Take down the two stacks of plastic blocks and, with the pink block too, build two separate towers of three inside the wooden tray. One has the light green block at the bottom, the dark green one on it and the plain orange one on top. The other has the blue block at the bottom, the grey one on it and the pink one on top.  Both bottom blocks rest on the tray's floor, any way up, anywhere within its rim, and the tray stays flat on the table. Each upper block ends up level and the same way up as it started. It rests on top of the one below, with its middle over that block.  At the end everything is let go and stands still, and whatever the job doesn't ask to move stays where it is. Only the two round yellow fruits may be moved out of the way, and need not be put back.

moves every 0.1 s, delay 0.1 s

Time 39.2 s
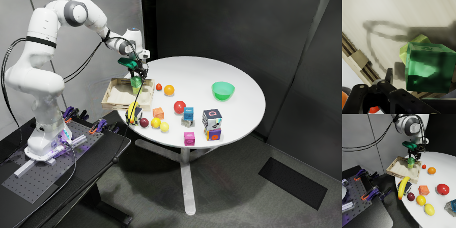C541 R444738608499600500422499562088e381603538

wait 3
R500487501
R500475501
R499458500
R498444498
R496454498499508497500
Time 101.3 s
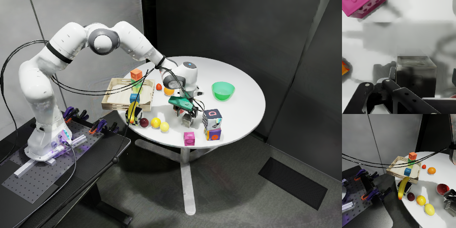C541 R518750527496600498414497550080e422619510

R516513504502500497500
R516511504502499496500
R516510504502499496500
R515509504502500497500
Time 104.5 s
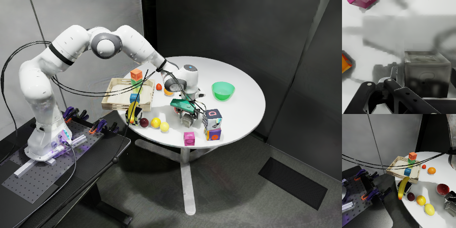C541 R522753528499600500413499550071e424623510

R500500500500500500460
R500500500500500500460
R500501500500500500460
R500502499500500500460
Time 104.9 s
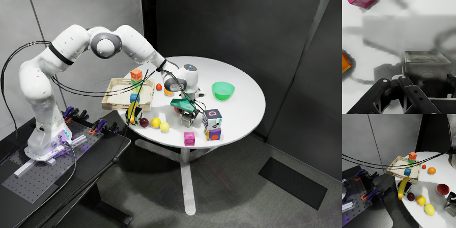C541 R522753528499600500413499550048e424623510

R501501500500500500460
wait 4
R501489500
R501476500
R494454504500498500490
R485434508500496500490
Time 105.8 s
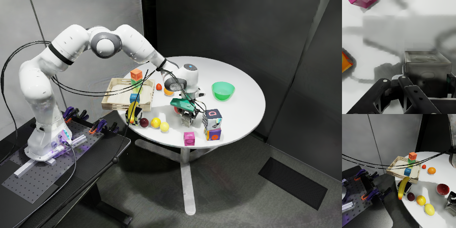C541 R522751528499600500413499550048e423621510

R467430516499493501490
R450432522499491501490
R442448522498490501490
R441463519498491500490
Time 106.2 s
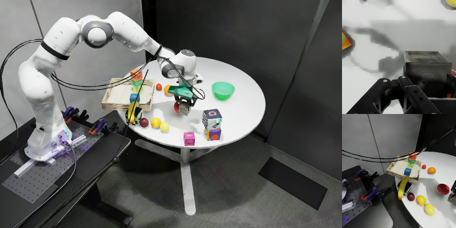C541 R516733536499600502411498545048e417609510

R445473515498492500490
R460482507498494499490
R465484507498495498490
R467485509498495497490
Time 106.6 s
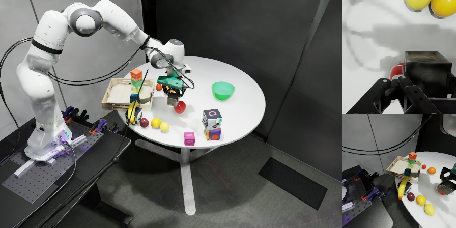C541 R500726543496600501407496537048e407598510

R464484514499494497490
R470485513499496496490
R469486515499496496490
R468487516499496496490
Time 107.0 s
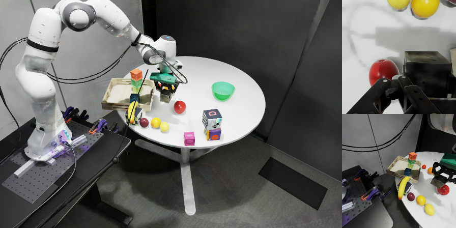C541 R490723548496600500405496531048e400592510

R465488518500495496490
R471489515500496496490
R470490516500496497490
R469490517500496497490
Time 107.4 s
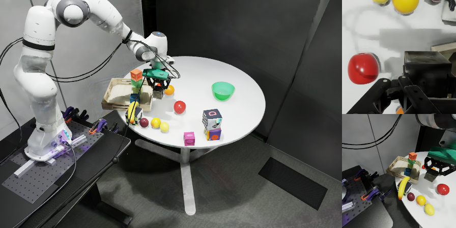C541 R479721554496600499403496526048e395588510

R466491520500495496490
R472492517500496496490
R470494518501496496490
R470496519501496496490
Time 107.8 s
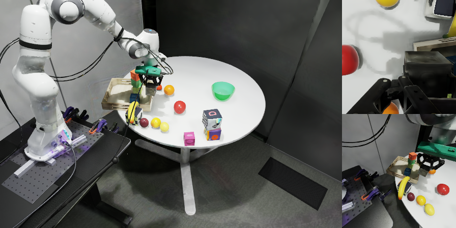C541 R468720560496600499402496520048e390585510

R467497521501496496490
R474497517501497496490
R473500518501496496490
R472503519501496496490
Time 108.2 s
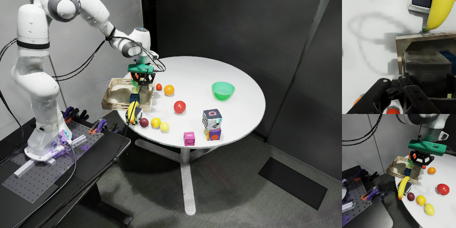C541 R457721566496600499401496515048e386584510

R470506521501495497490
R476505518501496497490
R480513516501497497490
R486518513501497496490
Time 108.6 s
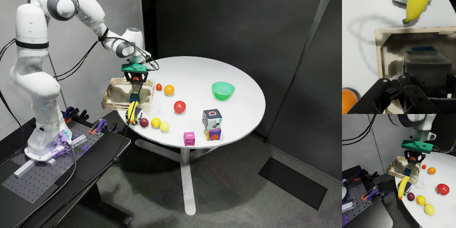C541 R447724572496600499401496509048e383583511

R490522511501497496490
R493523511500498496490
R497522511500499497490
R502515510501499497490
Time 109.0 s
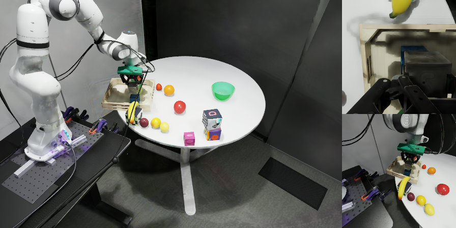C541 R441729574496600498400496505048e383584513

R506513508501500497490
R509512506501501497490
R510512506501501497490
R510512506501501497490
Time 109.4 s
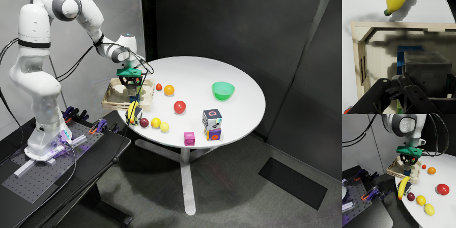C541 R439733575496600498400496504048e384586516

R510512506501501497490
R510512507501501497490
R510511507502501497490
R510508508502501497490
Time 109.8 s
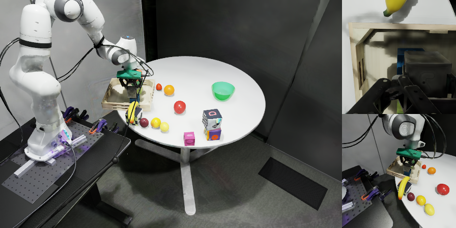C541 R439736574497600498400497504048e385587517

R510505508502501497490
R510503507501501498490
R510502507
R510501507
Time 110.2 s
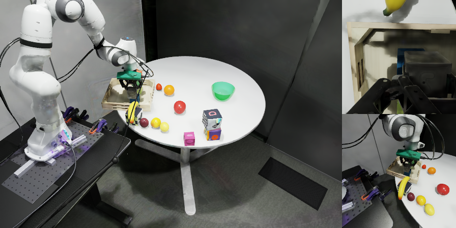C541 R439738574497600498400497504048e385588518

R510501507
R509501507
R508502505
R506502503
R504502501
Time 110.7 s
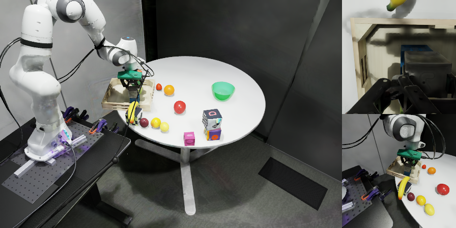C541 R441738576498600499400498505048e386588519

hold
hold
hold
R498498499
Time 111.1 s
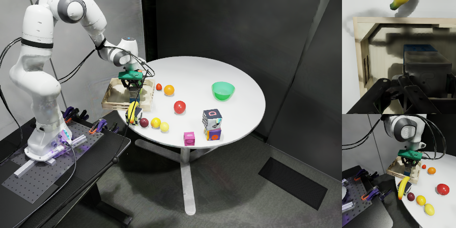C541 R442738576499600499400499505048e386589519

R498499499
R498499499
R498499499
R499499499
R499499499
R499499499
R499499499
R499499499
R499499499
R499499499
R499499499
R499499499501500500524
R499499499501500500524
R499499499500500500524
R499498499500500500516
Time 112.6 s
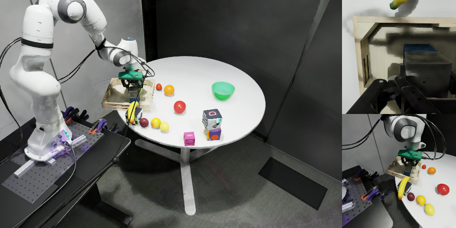C541 R442738576499600499400499505061e386589519

R499499499500500500506
R499499499
hold
hold
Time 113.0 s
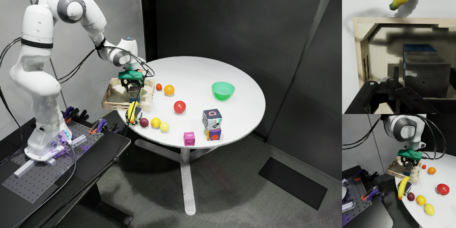C541 R442738576499600499400499505072e386589519

hold
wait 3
R500488500500500500514
R500475500500500500514
R511462487500506500511
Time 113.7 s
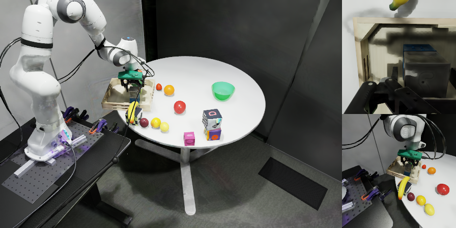C541 R442737576499600500400499505080e386588518

R522452472499511500500
R529460461499516501500
R532471456498518501500
R526484462498516502500
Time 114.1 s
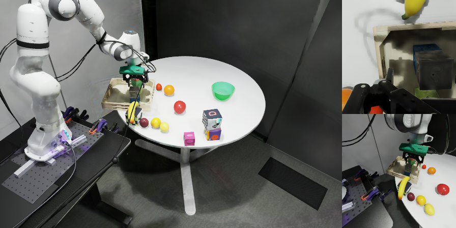C541 R449726571500600501401500515086e383584512

R524494464498516502500
R524499466499516502500
R522500471499515502500
R524500470499516502500
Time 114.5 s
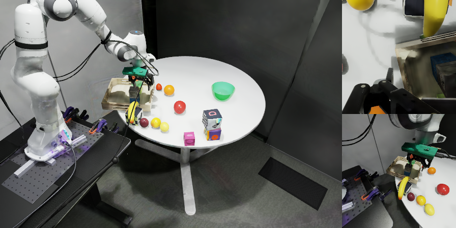C541 R457723560501600500405501530086e384582507

R527501469500517503500
R524501473500516503500
R527502472500516503500
R530503472500517503500
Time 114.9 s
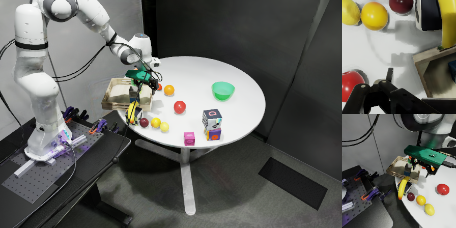C541 R465722550501600500410501544086e386582505

R529504477500516503500
R532506476500517503500
R535508475500517503500
R532509478499516502500
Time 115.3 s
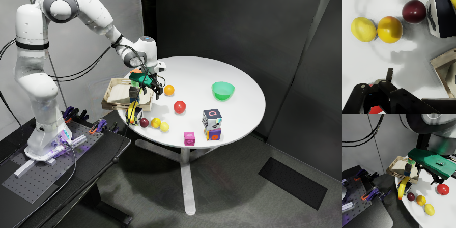C541 R472722541501600501418500558086e389582504

R534510476499516502500
R535510475500517503500
R533510478500516503500
R536510475500517503500
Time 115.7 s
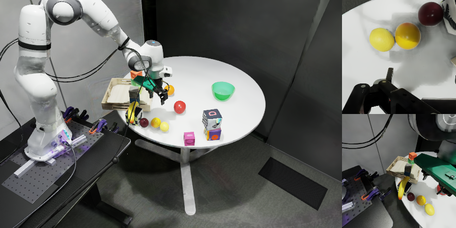C541 R480723532501600500428501570086e392584504

R537511474500517503500
R534511478500515503500
R535512476500516502500
R537512475500517502500
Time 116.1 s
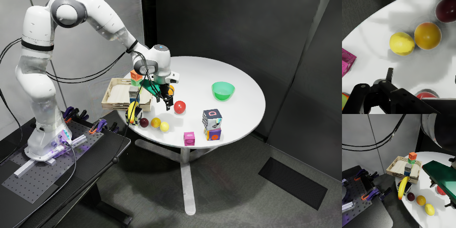C541 R488725523501600500440500580086e397587503

R534512478500516503500
R535513476500516503500
R537514475500517503500
R535513478500515502500
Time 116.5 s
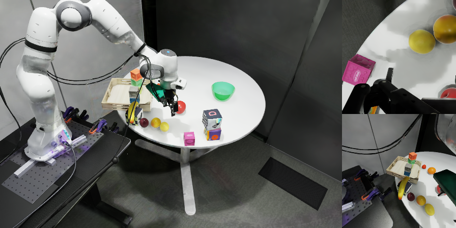C541 R496727514501600500453500588086e402591503

R536514476500516502500
R537515475501517502500
R534515478501515503500
R535516477501515503500
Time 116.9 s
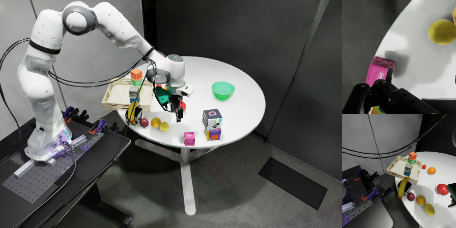C541 R505729505501600500468500595086e408595503

R534517479501514502500
R532516482500513502500
R527515487500511502500
R523515491501508502500
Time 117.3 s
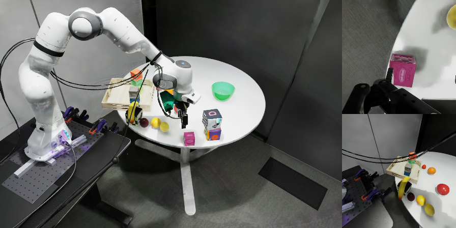C541 R512731497501600500481500598086e413600501

R520515495501507502500
R518514496501505503500
R516513497501504503500
R514512498501504502500
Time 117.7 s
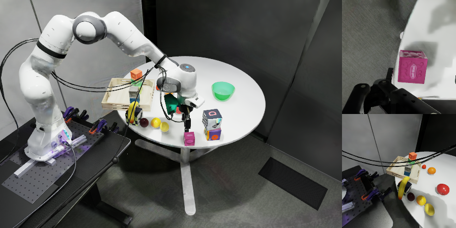C541 R516734494501600500487500599086e417604501

R513512499501503502500
R512512499501503502500
R512511499501503502500
R511510500501503502500
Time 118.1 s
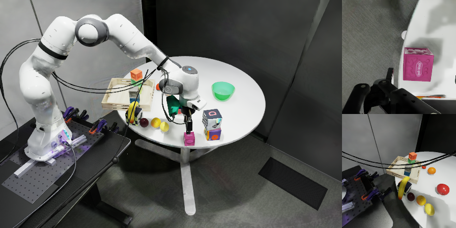C541 R518735492501600500490500599086e418606501

R509509502501502502500
R507508504501501502500
R505507505502501502500
R505506505502501503500
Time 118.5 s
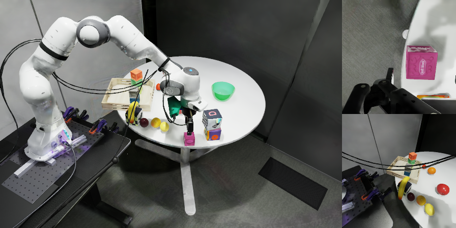C541 R520736491501600499491501600086e420607500

R505506505502501503500
R505506503
R505505502
R503503500
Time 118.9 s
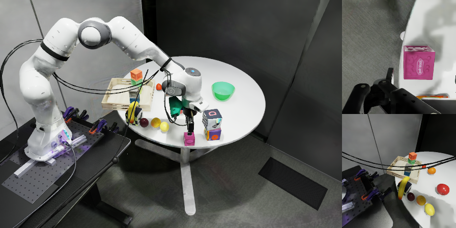C541 R520737492499600501493499600086e421609501

hold
hold
R499498500
R498498500
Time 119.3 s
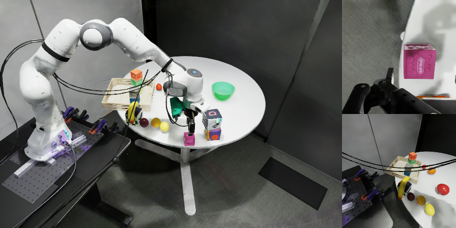C541 R521738492499600501493499600086e422610501

R498498500
R498499500
R498499500
R498499500
R498499500
R498499500
R498499501
R498499501
R498499501
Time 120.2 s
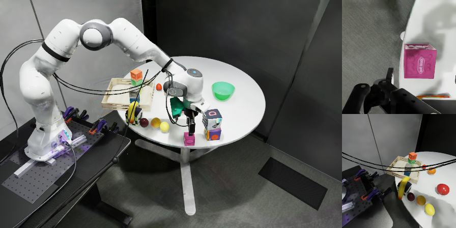C541 R521738492499600501492499600086e422610501

R498499501
R498499501
R498499501
R497499501
R498499501
R498499501
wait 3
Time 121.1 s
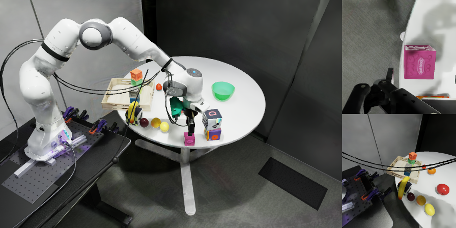C541 R521737492498600501492499600086e421610501

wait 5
R502516499
R503531498499501499500
R504530498
R506534497
R508534496
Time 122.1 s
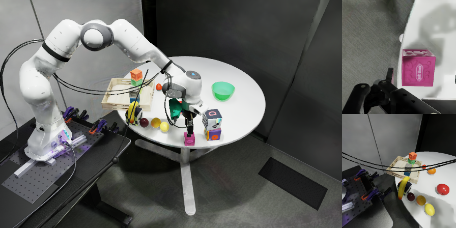C541 R519742493497600501493499600086e422611501

R510534497
R511535497
R513527497
R514519497
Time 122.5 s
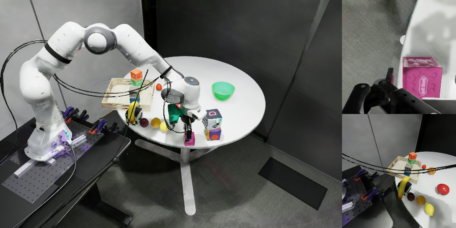C541 R518750493497600501493499600086e424615502

R515511498
R515507498
R515506498
R514507498
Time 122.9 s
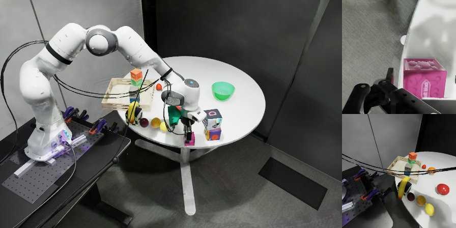C541 R518752492497600500493499600086e425617502

R511507498500500498460
R508507498500500499460
R504505500500500500460
R502502501500500500460
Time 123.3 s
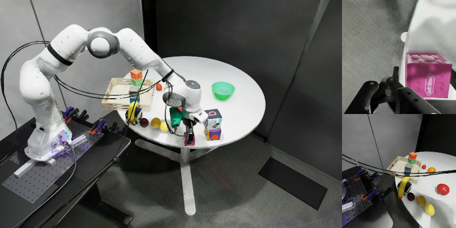C541 R521753492499600501493499600067e426619501

R500499501500500500460
R499498501500500500460
R498498501500500500460
R498498500500500500460
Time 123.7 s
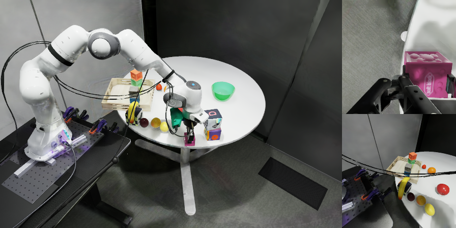C541 R522754492499600501493499600048e427620501

R498498500500500500460
R498498500
R498498500
R498498500
R498498500
R496487502
R494475504
R481459517500491500490
R466448529500483501490
